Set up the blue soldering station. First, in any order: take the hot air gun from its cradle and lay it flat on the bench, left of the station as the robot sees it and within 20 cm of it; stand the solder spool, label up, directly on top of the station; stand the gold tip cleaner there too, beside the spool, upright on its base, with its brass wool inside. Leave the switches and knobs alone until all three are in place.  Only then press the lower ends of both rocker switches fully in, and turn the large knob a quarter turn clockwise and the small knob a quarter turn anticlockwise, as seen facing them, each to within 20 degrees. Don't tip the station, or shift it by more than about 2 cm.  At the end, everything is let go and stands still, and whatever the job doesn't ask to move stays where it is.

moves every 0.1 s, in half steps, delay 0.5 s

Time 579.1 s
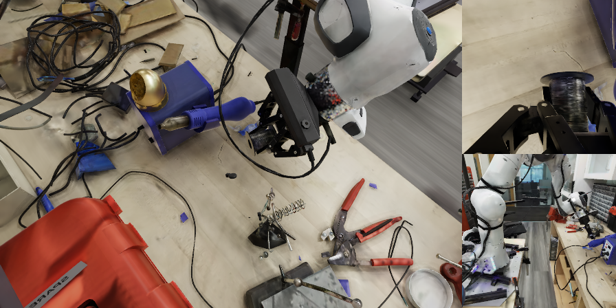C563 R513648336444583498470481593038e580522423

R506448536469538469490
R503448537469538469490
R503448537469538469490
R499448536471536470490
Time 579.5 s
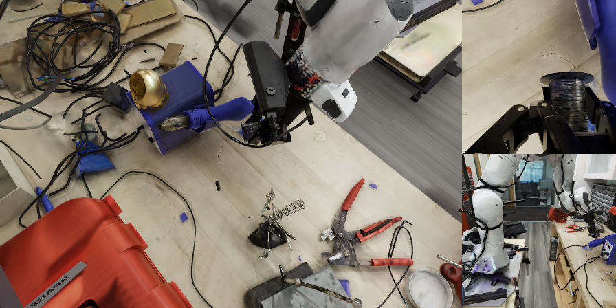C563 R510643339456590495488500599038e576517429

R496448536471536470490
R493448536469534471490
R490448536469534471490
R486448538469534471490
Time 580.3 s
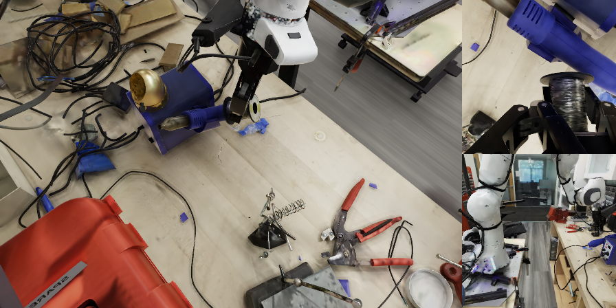C563 R503632344477595479534528590038e570510441

R486460532469534474490
R484464531468534476490
R484466528468534476490
R487470528468534476490
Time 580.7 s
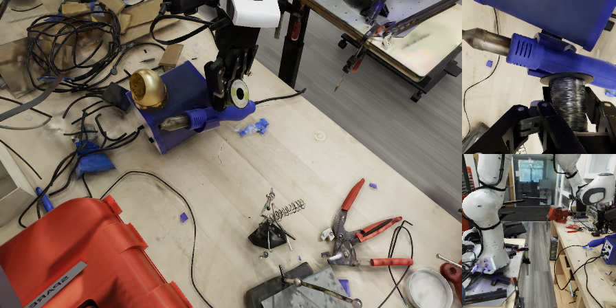C563 R497626347485593467556535575038e567508447

R486474525471534475490
R488478524471536475490
R488480521470536477490
R487482518470536477490
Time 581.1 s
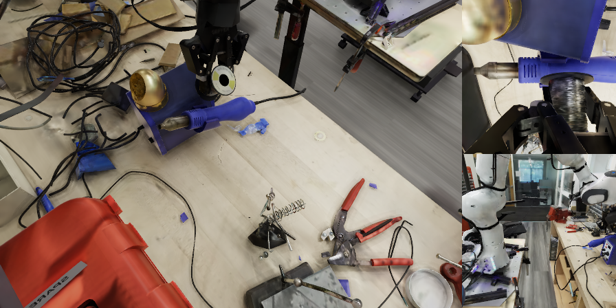C563 R491622350490589455575536556038e565507452

R484484518470536477490
R483486517470536477490
R481488516470534477490
R481490513468534476490
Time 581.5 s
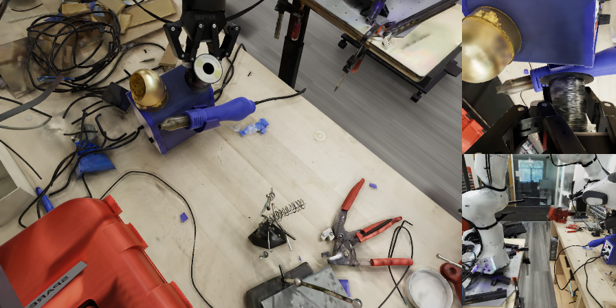C563 R486619354492582443589532533038e563507456

R479488509468534476490
R479486506465534476490
R479484500467532477490
R485484496473522485490
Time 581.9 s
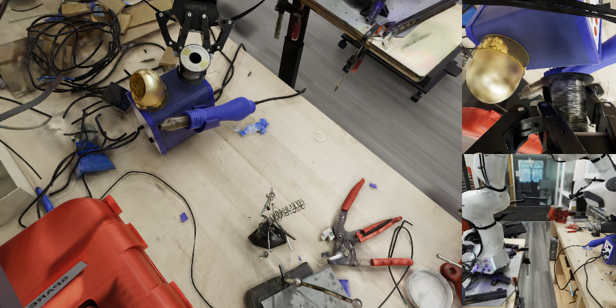C563 R481618357489574433597523509038e561507459

R492490491481512492490
R499496486485506496490
R503502484488502498490
R504504485490500499490
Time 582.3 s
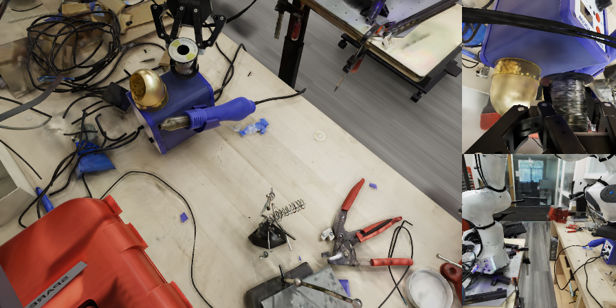C563 R477618360483566426599509486038e559507461

R504506485489500501490
R502504486489500501490
R500498487490500502490
R500492487492498504490
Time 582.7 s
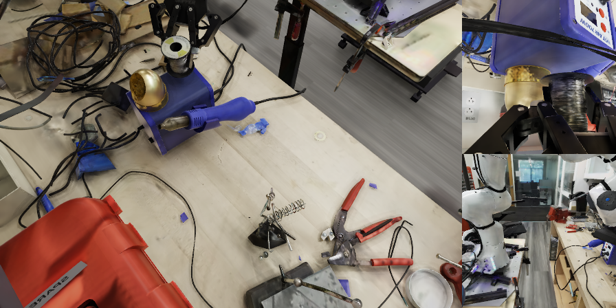C563 R475619362480561424597501476038e557508462

R502488488493498505490
R503484487493498505490
R505484488495496503490
R505486488495496503490
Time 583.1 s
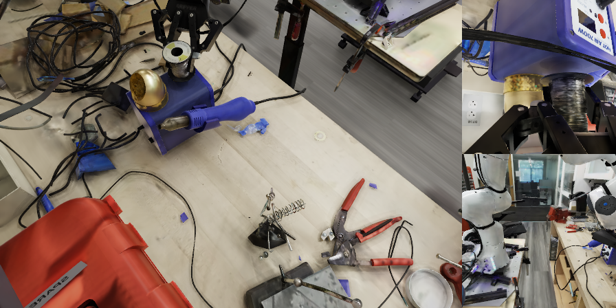C563 R475621361480560423597499474038e555509462

R506488490495498503490
R505490494
R504494498
R502496501
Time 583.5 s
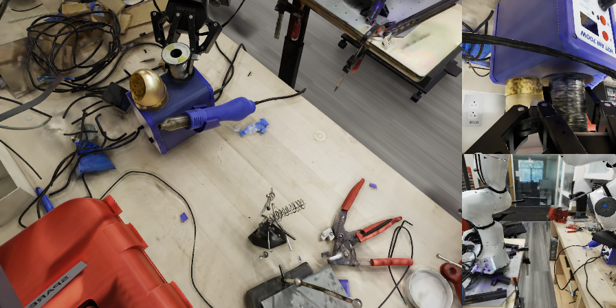C563 R474622361480560422596499474038e554510462

R502496504
R502496504
R503496503
R503498503
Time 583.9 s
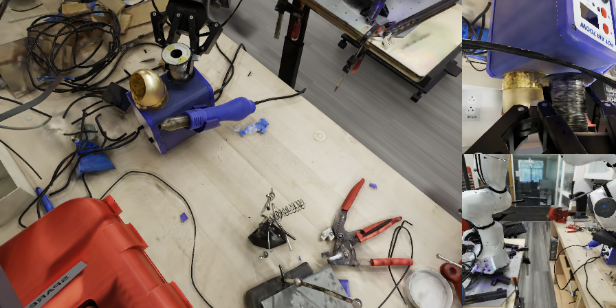C563 R475621359479558421597500475038e554510462

R504498501
R503500503
R503500503
R503502503
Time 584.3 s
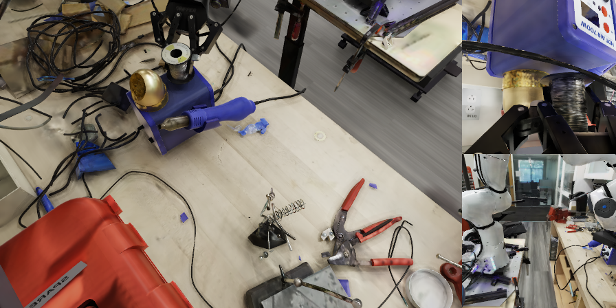C563 R474620360479557421597500475038e554510462

R503502503
R506514500
R505526497
R504532495501498498490
R502536494
R498534493
R496532492
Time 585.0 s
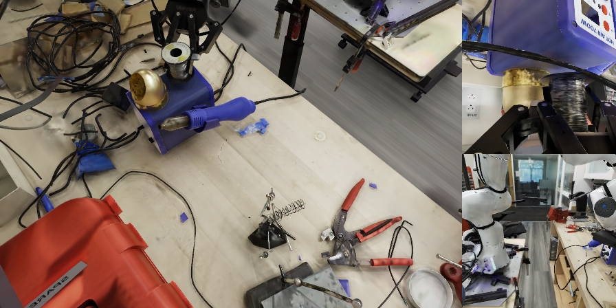C563 R474620360479557421597500475038e554510462

R494526492
R492520491
R489514491499500502540
R489512491499500502540
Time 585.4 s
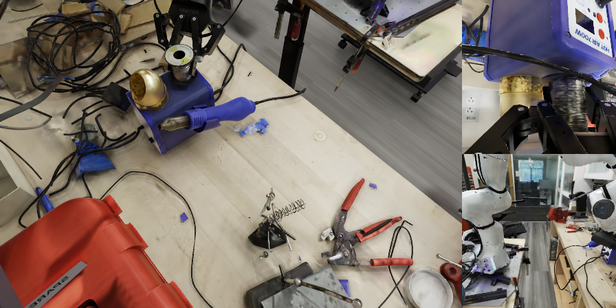C563 R476622360480557421597499475038e554510462

R489512491499500502540
R491512492500500500540
R495516496503500500532
R498514499503500500522
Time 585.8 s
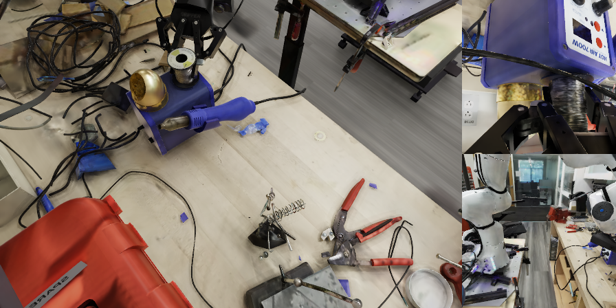C563 R476625360480558421597499475038e553511461

R500510503503500500512
R500504503
R500500506
R502498504
